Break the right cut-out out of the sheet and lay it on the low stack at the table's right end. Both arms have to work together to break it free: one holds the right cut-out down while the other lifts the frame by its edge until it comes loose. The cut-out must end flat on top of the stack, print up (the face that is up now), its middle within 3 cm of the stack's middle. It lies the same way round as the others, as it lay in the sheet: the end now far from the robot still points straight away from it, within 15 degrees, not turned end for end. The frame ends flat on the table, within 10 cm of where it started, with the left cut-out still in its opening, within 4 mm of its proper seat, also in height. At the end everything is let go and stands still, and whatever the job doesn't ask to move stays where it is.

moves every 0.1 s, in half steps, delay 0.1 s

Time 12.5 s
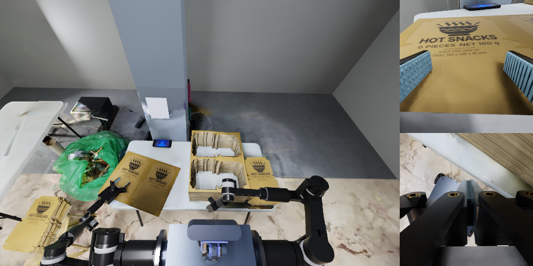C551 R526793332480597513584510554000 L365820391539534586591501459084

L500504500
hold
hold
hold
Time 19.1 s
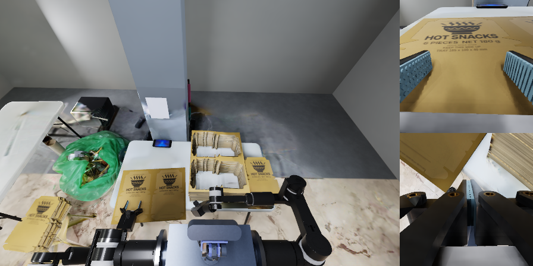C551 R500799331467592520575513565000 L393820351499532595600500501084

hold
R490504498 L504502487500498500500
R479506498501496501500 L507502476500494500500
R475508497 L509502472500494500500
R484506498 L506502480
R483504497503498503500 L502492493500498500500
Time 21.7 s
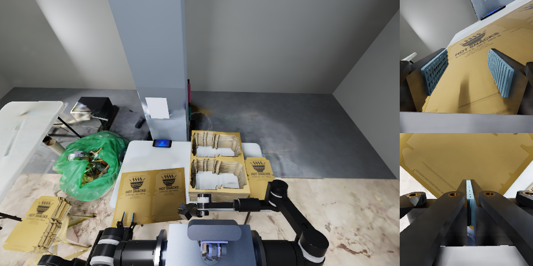C551 R476806332458587526567511573000 L391810326488515598588547503051

R480504503 L496494473503500517493
R480504503504498501500 L496494473503502517494
R480504503 L496496476503500517500
R482504504503498503500 L496496476503500517493
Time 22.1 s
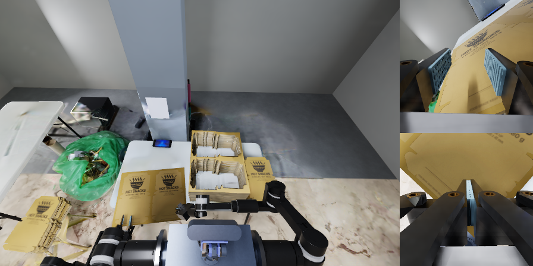C551 R472807333456585527565510575000 L390809320486511598580560504043

R480504505504496504500 L498496475501502518493
R482504504 L496496473501500518495
R483504503504498501500 L496496476501500516500
R480504505506498503500 L496498476501502516500
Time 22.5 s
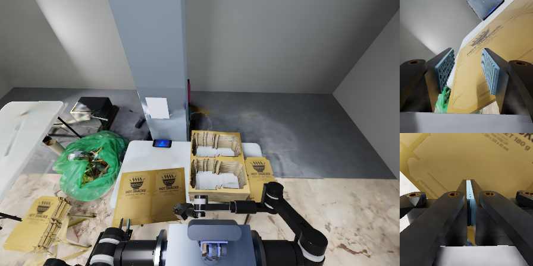C551 R468808334454584529564509577000 L389808316486508599572569505035

R479504507504498501500 L496500473501500518500
R479504507504496501500 L498500472500500520500
R483502505 L497500480500500514500
R483504508506498503500 L496504479501500516500
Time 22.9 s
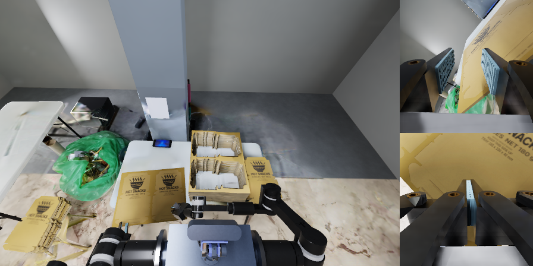C551 R464808335452582531562507578000 L388808310485506599562579505035

R479504510508498503500 L498508475500502523500
R477506511506496503500 L498508475500502523500
R477506514506496503500 L496512479498500521500
R480506517508498503500 L496516482498500524500
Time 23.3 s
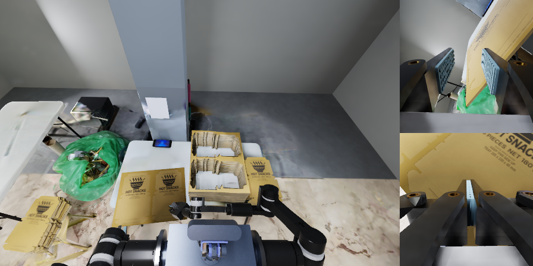C551 R460809338449579533560505580000 L387809305485504599549587504035

R481504515508496503500 L497514483500502523500
R486504517506496503500 L497516489500500520500
R487504518506498503500 L497518494498500518500
R487504515506498503500 L499516496500500517500
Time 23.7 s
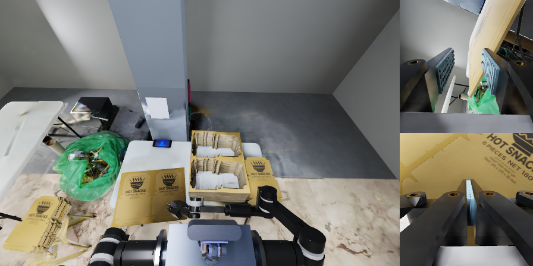C551 R456810342447576536558502581000 L386813302485502599534594503035

R490504513504498501500 L499514496500500514500
R493504513504498501500 L500514497498500513500
R493502513504498501500 L499514499498500513500
R496502513504500501500 L497512500498500513500
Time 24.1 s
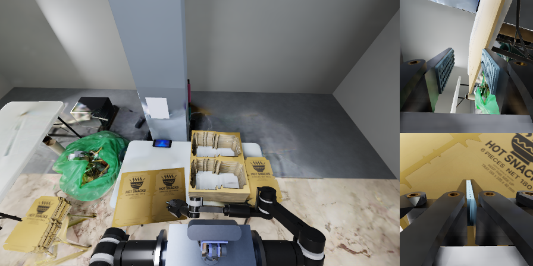C551 R454811345445574538557500582000 L386816301485501599523597502035

R494502511504500501500 L497510500500500511500
R496502510 L500510500500500508500
R497502508503498500500 L500510500500500508500
R497500506 L499508501498500507500
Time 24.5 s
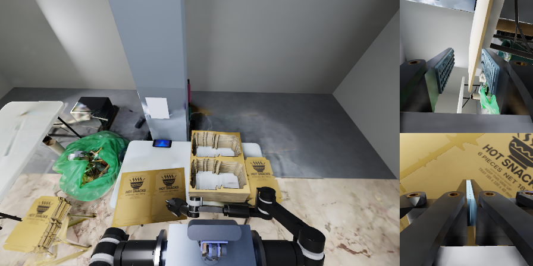C551 R453812347444573540557498582000 L386818301485501599515599502035

R497502506501500501500 L500506500500500506500
R498502507 L499506499500500506500
R500502506501500501500 L499506499498500507500
R498500507 L500506500500500506500
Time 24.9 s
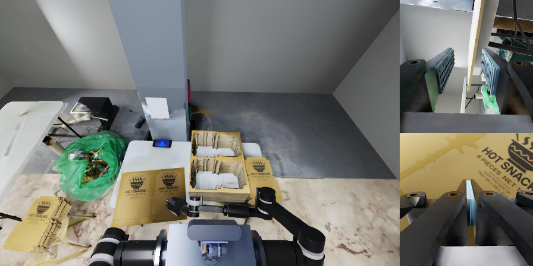C551 R452811348443572541556497583000 L385819301485500599510600501035

R497500506503498500500 L500506500500500506500
R499502504 L500504500
R500502503 L500504500500500503500
R499500504 L500504500499500504500
